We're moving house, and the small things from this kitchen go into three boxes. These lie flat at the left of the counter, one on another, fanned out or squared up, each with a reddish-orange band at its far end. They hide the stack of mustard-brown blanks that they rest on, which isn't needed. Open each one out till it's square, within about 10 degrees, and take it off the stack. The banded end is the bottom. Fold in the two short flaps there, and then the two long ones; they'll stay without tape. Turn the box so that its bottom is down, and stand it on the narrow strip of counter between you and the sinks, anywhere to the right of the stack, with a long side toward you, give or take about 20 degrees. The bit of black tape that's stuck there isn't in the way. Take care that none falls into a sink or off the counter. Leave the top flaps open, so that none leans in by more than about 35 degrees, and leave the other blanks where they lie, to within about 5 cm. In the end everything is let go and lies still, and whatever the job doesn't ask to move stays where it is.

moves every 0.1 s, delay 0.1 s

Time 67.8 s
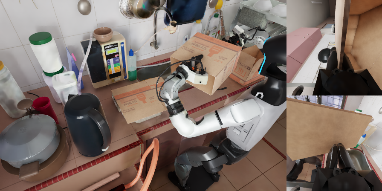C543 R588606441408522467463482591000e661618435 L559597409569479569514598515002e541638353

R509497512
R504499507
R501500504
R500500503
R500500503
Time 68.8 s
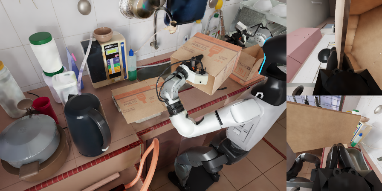C543 R591605444408522468464482592000e662617434 L559597409569479569515598515002e540638352

hold
R505501502500502500500 L501504505496496502499
R509502505501503501500 L502509510491491504499
R518501510502506501500 L504517518483483509499
R524498512503507502500 L506522524478477512499
R528498514503509501500 L506524528475473513499
R528496515503509502500 L505525529475472513499
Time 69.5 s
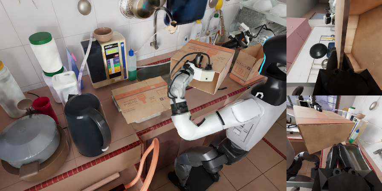C543 R598608449405523477473482595000e667617431 L563603416552507585500600492002e539632349

R527495514504509502514 L504527530475472511499
R526495514504508502507 L503530531474472509499
R523496513504507502513 L502538533473472506499
R520496513504506502507 L500545534471471504499
R517497511503505501524 L499552537471471501499
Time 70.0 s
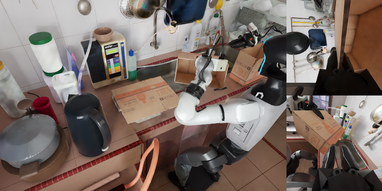C543 R609608455403522489484479596015e672618426 L569614430517544588493590456002e538618360

R515499510502504500518 L498553538472470500499
R513500508501503500526 L496552536473470499499
R512501508501503500517 L495547533474469499499
R509501505500502500514 L496539519474470497499
R507500504500502500506 L499531507473471495499
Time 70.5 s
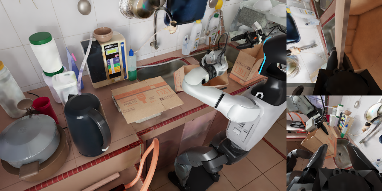C543 R614608459403522494489477597050e674618425 L575635445489577563514564424002e549609386

R503500501 L499524497475475493499
L500520494477480492499
Re503494497 L496515499484487493499
Re503494497 L495512505489492494499
L495508508494497496499e507496503
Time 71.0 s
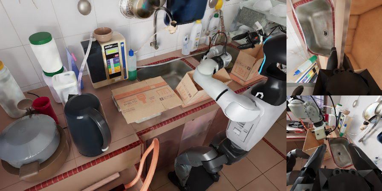C543 R615609459403522495490477597053e674618425 L575645444484593532539536415002e560607394

L496506507496498497499e506495502
L497504504
L498503502
L499502501
L500502500
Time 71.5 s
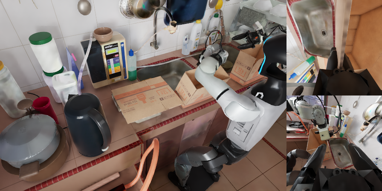C543 R615608459402521495490477597053e674617424 L574646446486594530540533414002e561606395

hold
hold
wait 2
L499502502500500500514
L498502504500500500508
L496502508501499500523
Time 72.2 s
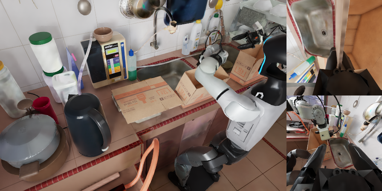C543 R615608459402522495490477597053e674617424 L574647446486594530540533414011e562606395

L494501511502499501517
L493500513503499502529
L492499514504499502520
L491499515504499502530
L491498515504499502521
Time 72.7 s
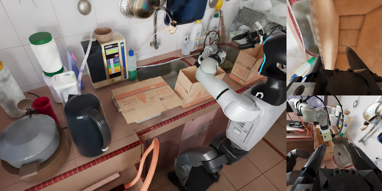C543 R615608459402522495490477597053e675617424 L572648450485594532540535415052e563608396

L491492515508499504524
L491486514512499506514
Re502494498 L491472514519499510508
Re502494497 L492461514525499512500
L490461519527499513500
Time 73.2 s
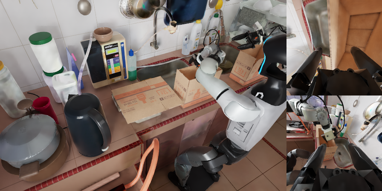C543 R615609459403523495490478597053e675617424 L569642456476584548536553424076e562608396

L489464523526500512500
L491460520525500512500
L493455514524500511500
L486453501523498504500
L480453490521497498500
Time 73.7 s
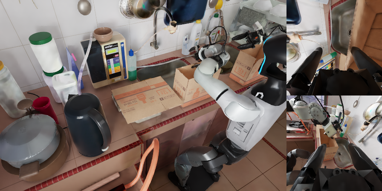C543 R615608459402522495490477597053e675616424 L565628461465560572525580446076e557608392

L464469475516496484500
R499500500 L455486466511498473500
R490502497 L448496462510496467500
R480503493500500497500 L455497463512496467500
R462505485499501495500e497486502 L458501465514492470500
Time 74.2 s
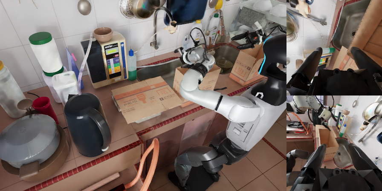C543 R612609459403522496491477597053e674614424 L542626446478560577559571462076e542616376

R449507481499502493500 L455503466515488473500
R437510476498502491500 L455505468517484476500
R433514476496502490500 L452507467517481477500
R441528478494503484500 L451510467516480478500
R449542481493504476500 L450510467515479479500
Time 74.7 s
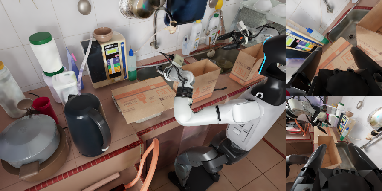C543 R585607448404529496489476596053e665607430 L522636430481555581589544491076e539632359

R466542484499505469500 L449512467514478480500
R475538484501503466500 L450515468513478479500
R489538487503502462500 L451518468511478479500
R496536488504501459500 L452521468509478479500e503506491
R501534489506501458500 L453524468508479479500
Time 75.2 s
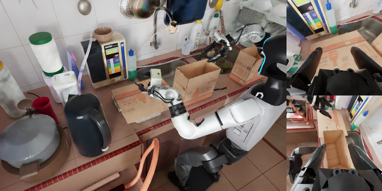C543 R574620438428569496477481596053e642601438 L501646416470551581595513527076e541640352

R502533488506500458500 L454526468508479478500
R502532489506501459500 L454526468508479479500
R502529490507501460500 L456526469508479479500
R502522495507501468500e459476468 L466520476507484483500
R502515500506502477500 L474516480504488488500
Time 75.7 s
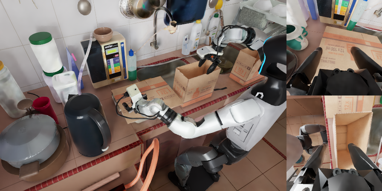C543 R573632429478598500463491593053e622589431 L482657404462553576581479555076e541638353

R501508504504502488500 L486509488502494494500
R500504503502501495500 L493503494
R499498505503501500500 L498498498
R498497504503500501500 L498496499
R499497503503501500500 L498495499
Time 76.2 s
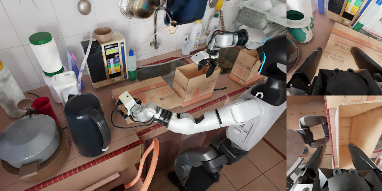C543 R574634429488599501464495593053e616586426 L479661401461554575576473559076e539636354

R499497503503500500500 L499495499
R499497503503500500500 L499496500
R499498502 L500497501
hold
hold
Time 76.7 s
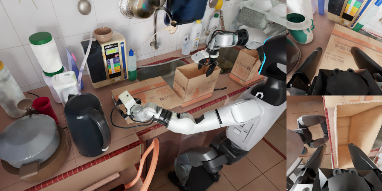C543 R574634430488599504464492593053e616586425 L479660401461554575577474559076e539635354

hold
hold
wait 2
R499510499499500497500
R499520498499500494500
R498535497497500491483
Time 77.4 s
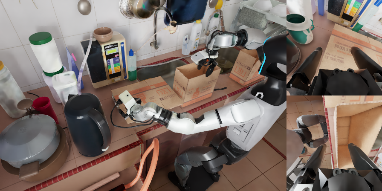C543 R573636429491600503463494593053e614588426 L479659401461554575577474559076e539635354

R499543499497500491483
R499546500497500494471
R500543501497500497480
R500525500498500499479
R499509498498500500489
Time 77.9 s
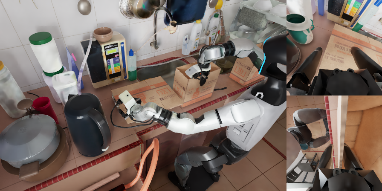C543 R573654429501600499463501593013e609598428 L479659401461554575577474559076e539635354

R499500498499500501495
R499501498
R499501497
R500501497
R500501498499500500494
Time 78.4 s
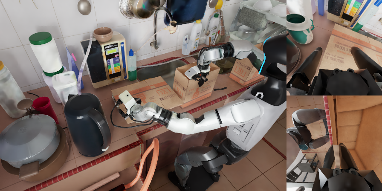C543 R573654429500600499463501593006e609599428 L479659401461554575577474559076e539635354

R501500498499500500494
R501500499499500500496
hold
hold
hold
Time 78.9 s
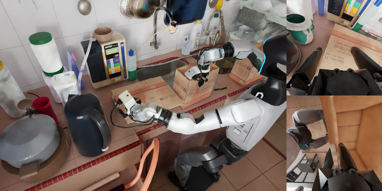C543 R573654429500600499463501593005e610598428 L479659401461554575577474559076e539635354

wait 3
R500497501502500500496
R500494501503500501496
R499486503506500502496
R497478505509499504496
R514481521507499503496
R532488535503499501496
R546494542
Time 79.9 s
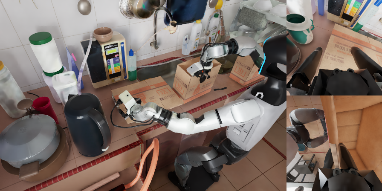C543 R578648436496600504464495593005e616595430 L479659401461554575577474559076e539635354

R548499537501497499496
R553501530502498499496
R556502525503499499496
R558503522504500499496
R558504521504500500496
